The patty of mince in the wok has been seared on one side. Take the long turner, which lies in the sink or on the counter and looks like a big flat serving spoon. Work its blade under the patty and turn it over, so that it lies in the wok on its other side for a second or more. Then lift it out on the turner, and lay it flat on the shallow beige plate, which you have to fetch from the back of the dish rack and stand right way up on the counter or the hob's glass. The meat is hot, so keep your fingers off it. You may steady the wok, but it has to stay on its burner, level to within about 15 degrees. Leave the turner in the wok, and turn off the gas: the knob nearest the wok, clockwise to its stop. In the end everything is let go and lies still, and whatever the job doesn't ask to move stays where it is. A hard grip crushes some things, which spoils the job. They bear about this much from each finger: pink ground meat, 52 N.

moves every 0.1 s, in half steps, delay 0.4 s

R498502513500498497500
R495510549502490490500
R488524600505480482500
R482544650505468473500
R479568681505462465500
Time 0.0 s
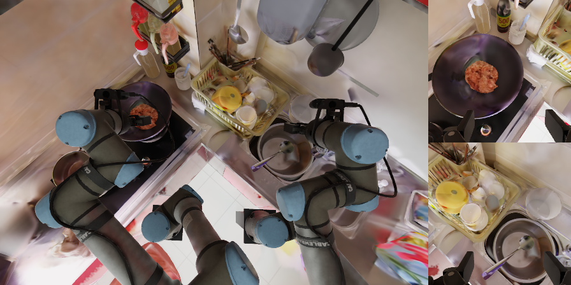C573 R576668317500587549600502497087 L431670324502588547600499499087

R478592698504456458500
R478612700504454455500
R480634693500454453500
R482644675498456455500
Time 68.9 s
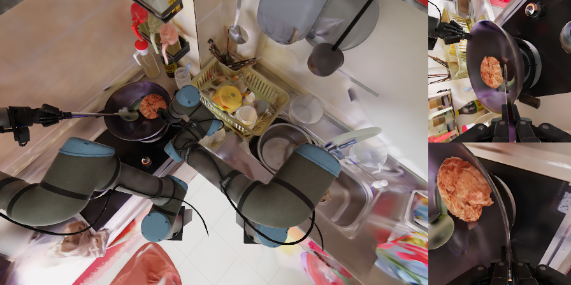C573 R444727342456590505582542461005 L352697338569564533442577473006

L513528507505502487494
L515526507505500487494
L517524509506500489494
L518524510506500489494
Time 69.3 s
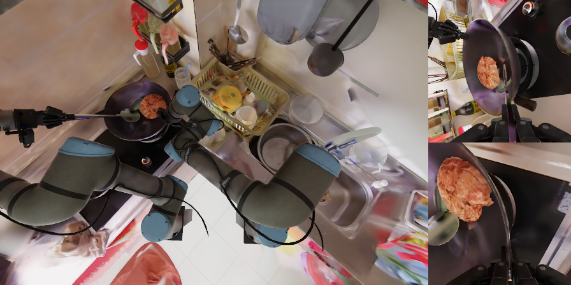C573 R444727342456590505582542461005 L352702339570563533443578473006

L517522509506500489494
L518522508504500490494
L520520509506500489494
L520518509505500487494
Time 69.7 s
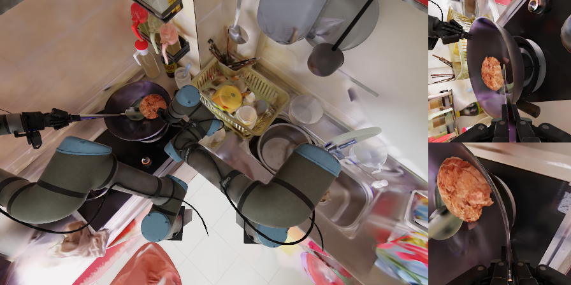C573 R444727342456590505582542461005 L355707340575556535449583476006

L521516510505500487494
L521514510505500487494
L524514510506500489494
L522514512506500489494
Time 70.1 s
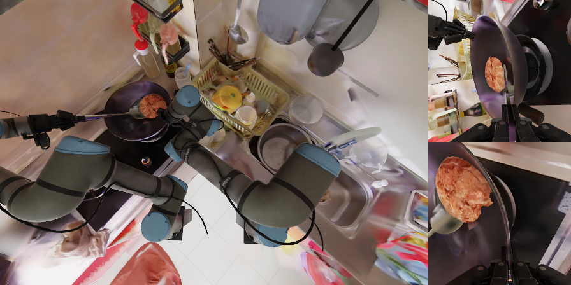C573 R444727342456590505582542461005 L358711341578550537455587479006

L524514510506500489494
L522514512505500487494
L524512513505500487494
L522512515505500487494
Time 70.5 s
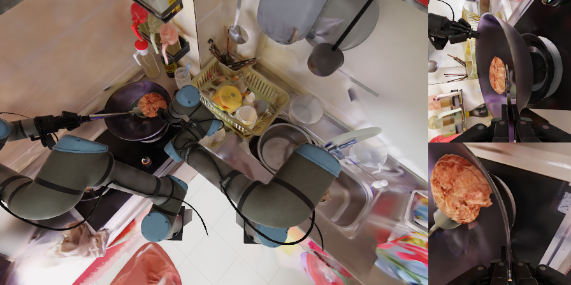C573 R444727342456590505582542461005 L361714343582543539461590482007

L522510515506500486494
L524510513506500486494
L517506509503500492494
L517498509502500496494
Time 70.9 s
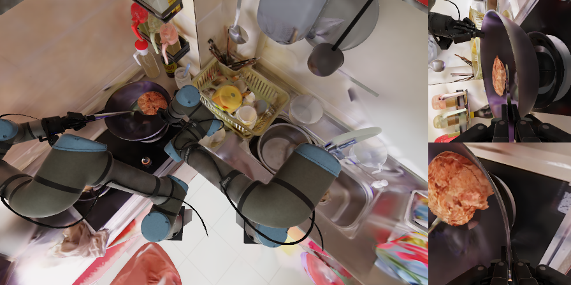C573 R444727342456590505582542461005 L365716345584536540468593485007

L515492510502500496494
L520488512
L499482501504500490494
L479476490507500485494
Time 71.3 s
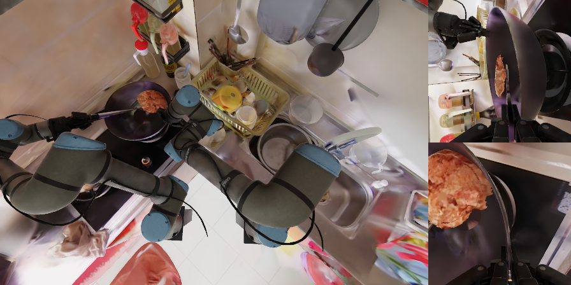C573 R444727342456590505582542461005 L368718347587529541474596488007

L475478488507500485494
L485490493504500493494
L494496497
L494496497
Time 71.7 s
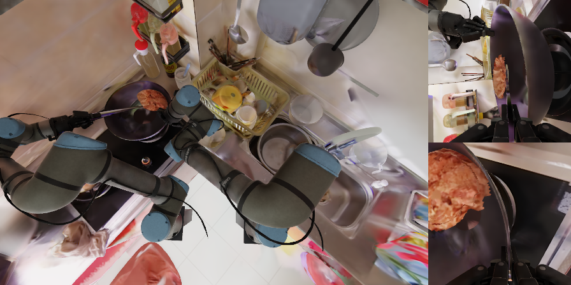C573 R444727342456590505582542461005 L371717348587526541477597489007

L494496497
L494496497
L494496497
L494496497
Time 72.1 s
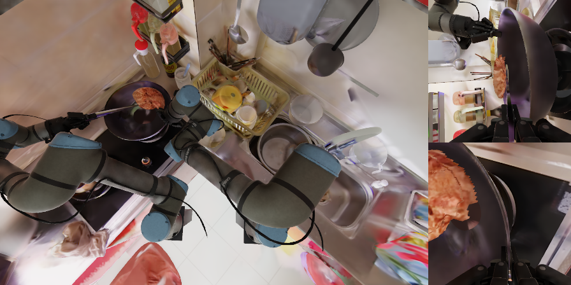C573 R444727342456590505582542461005 L367714346589519542483598492007

L496496498500500497494
L496496498
L496496498
L494496497
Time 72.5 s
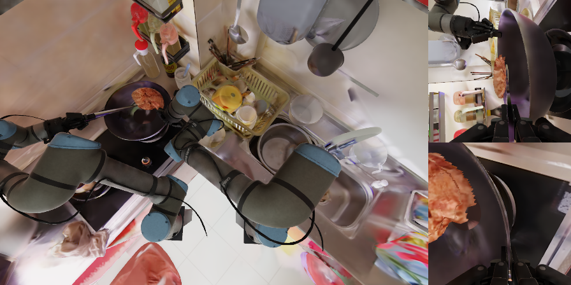C573 R444727342456590505582542461005 L366714346589519542483598492007

L494496497
L496496498
L497496500
hold
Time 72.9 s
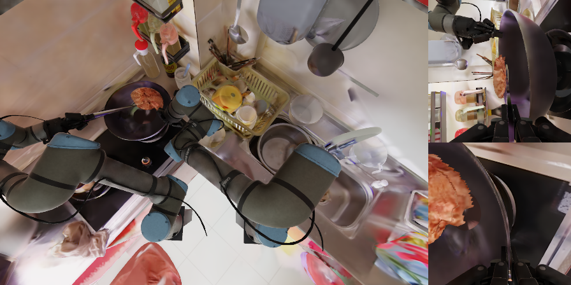C573 R444727342456590505582542461005 L365714345589518542484598492007

hold
hold
R500500500500500500531
R500500500500500500531
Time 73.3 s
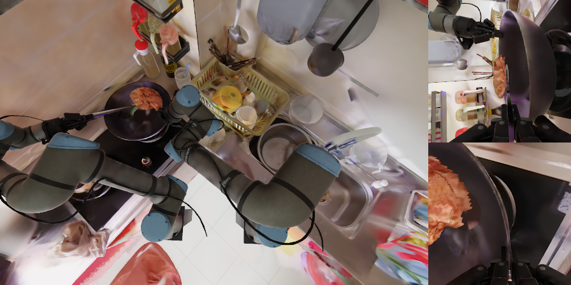C573 R444727342456590505582542461005 L365713345589518542484598492007

R500500500500500500531
R500500500500500500519
R500500500500500500506
hold
hold
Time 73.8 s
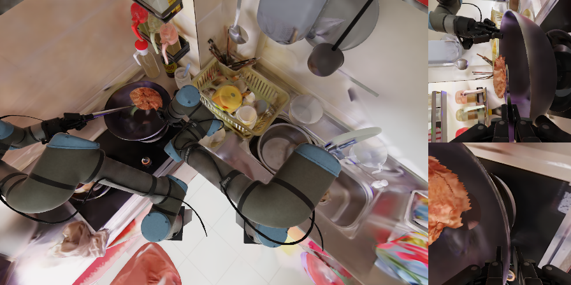C573 R444727342456590505582542461023 L364713345589518542484598492007

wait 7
R506490500
R510478499
R516470499
R514466498
R513472499
R516472496 L500496500501500499494
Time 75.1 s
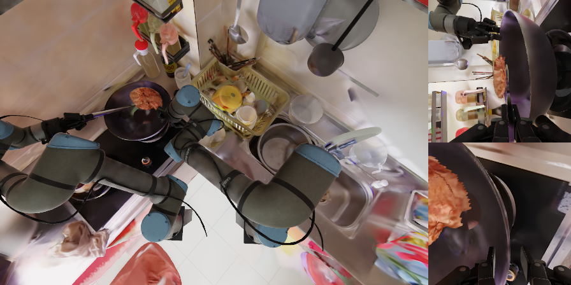C573 R445726342457590505582542461036 L364713345589518542484598492007

R520476495 L500492500
R523474492 L500488500502500496493
R521476491 L499488499
R521476491 L499488499502500496493
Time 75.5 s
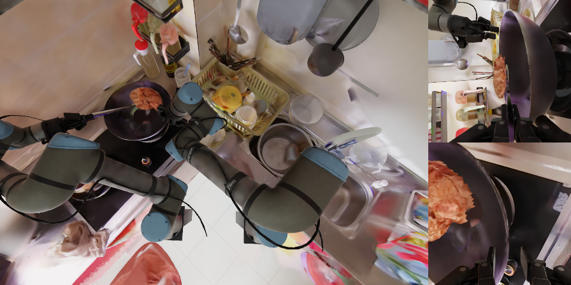C573 R447721342457590505582542461036 L364713345589518542484598492007

R523476492 L500488500
R519482493 L500490500
R520484492 L503490497501500499494
R522486488 L506490494
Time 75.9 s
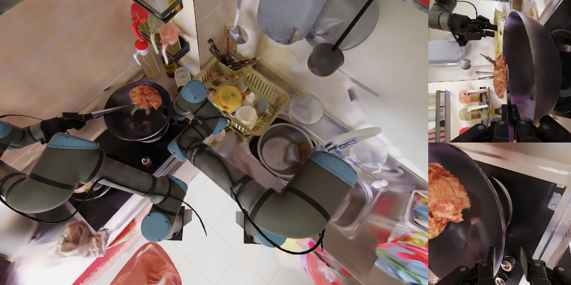C573 R451717341456590505582542461036 L364711345589516542486599493007

R526484486 L507488493503500497493
R526482486 L509486495
R527482488 L510484493502500496493
R529482487 L510486493
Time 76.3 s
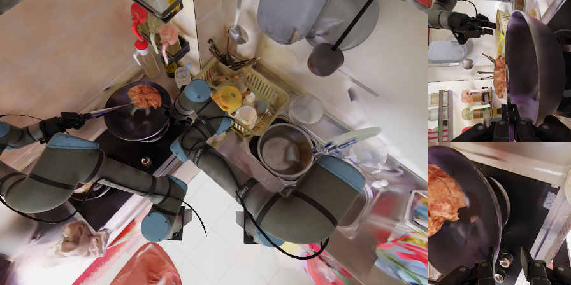C573 R454713339456590505582542461036 L364709345590514542487599494007

R527484485 L509486492502500496493
R524486488 L507488493
R523486489 L513492490
R524486488 L520496486
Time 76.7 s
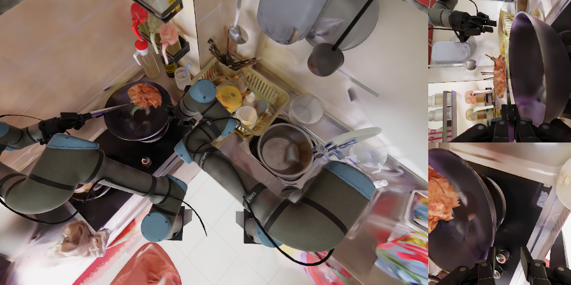C573 R459710337456590505582542461036 L366707344590512542489599495007

R527484485 L524496482
R529484487 L523496481
R527484488 L523496481
R527484488 L523496481500498500494
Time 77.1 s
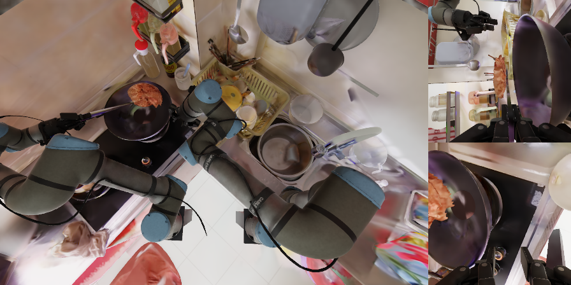C573 R463707335456590505582542461036 L367706342590510543491599495007

R527484485 L524496482
R524486488 L522496485
R524490488 L522498485
R527492488 L520498483
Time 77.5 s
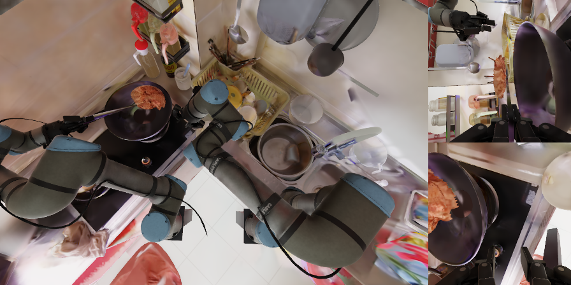C573 R468704333456590505582542462036 L371705339590510543491599495007

R531490487 L524498482
R531490487 L524496482
R529490487 L524496482500498500494
R530492485 L523496481
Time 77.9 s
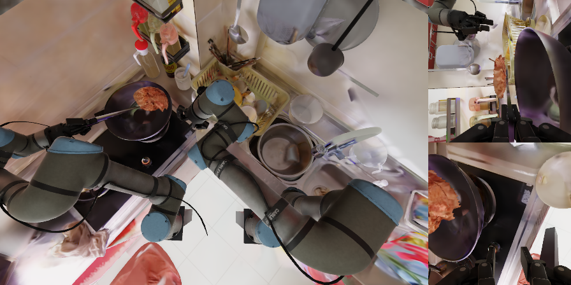C573 R472702331456590505582542462036 L375705336590510543491600495007

R530490485 L524498482
R527492488 L522498485
R526494489 L522498485
R529496489 L523498486
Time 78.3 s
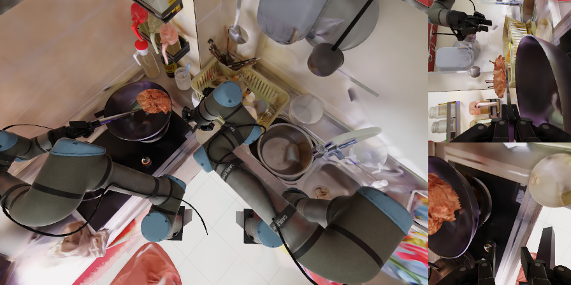C573 R477700329456590505582542462036 L379704334589510544491600495007

R531496487 L527498485
R531496487 L527498485501498501493
R531498487 L526498484
R531496487 L526498484
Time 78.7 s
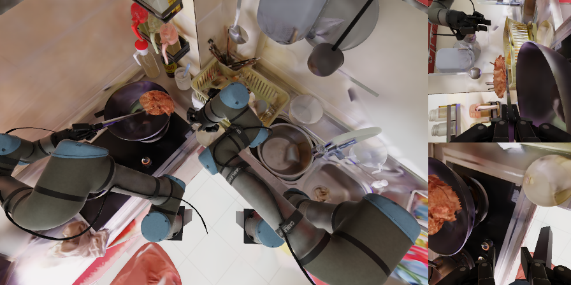C573 R482699327456590505582542462036 L383704330589510544492600495007

R531496487 L526500486
R527496488 L523500486
R529498489 L524500488
R530498488 L524498488
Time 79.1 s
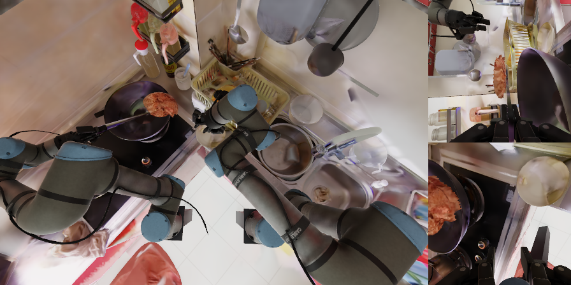C573 R487698325456590505582542462036 L388704328589510545491600496007

R531498487 L529500487500498500493
R531498487 L527500488
R531498487 L530500488
R531498487 L529500489
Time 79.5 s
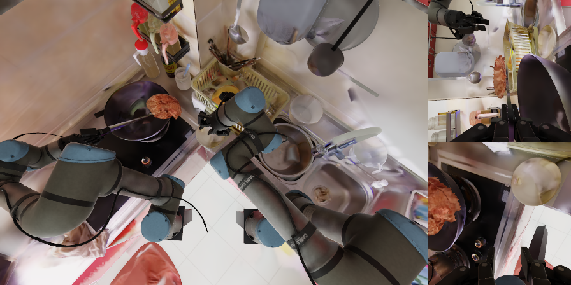C573 R493697323456590505582542462036 L392704325589510545491600496007

R531496487 L529500487
R527498488 L523500489
R527498488 L526500489500498503493
R529498487 L527502491
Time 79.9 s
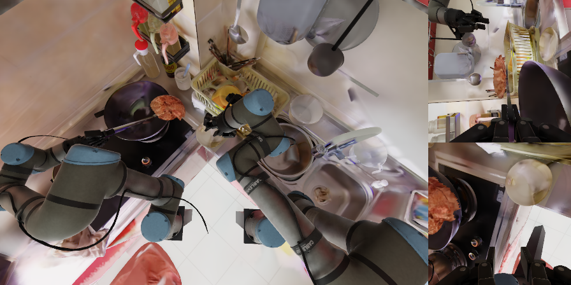C573 R498697320456590505582542462036 L397704323588510546492600495007

R531496487 L530502491
R531498487 L528502492
R531498487 L530500491
R531498487 L530500488
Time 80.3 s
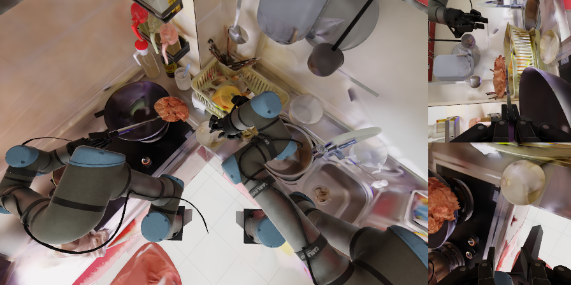C573 R503696318456590505582542462036 L401704321588510547491599495007

R531496487 L530502488499498501493
R527498488 L524502491
R527498488 L526502492
R529498489 L526500492
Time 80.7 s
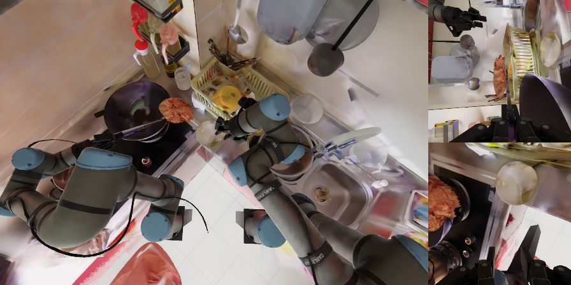C573 R509695316456590505582542462036 L406704320588510547491599495007

R531498487 L530502491
R531498487 L530502491
R531498487 L531502489500498500493
R531498487 L530500488
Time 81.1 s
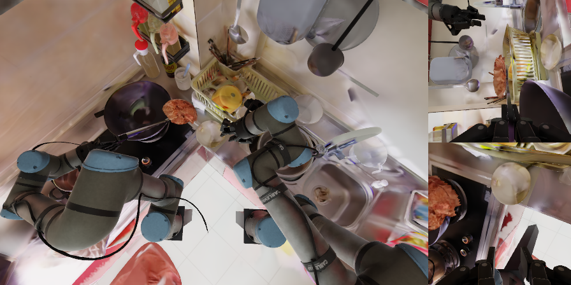C573 R514695314456590505582542462036 L411704318587511548490599495007

R531498487 L529502489
R527498488 L526502492
R516498493 L527502491
R504500496 L529502489499498501493
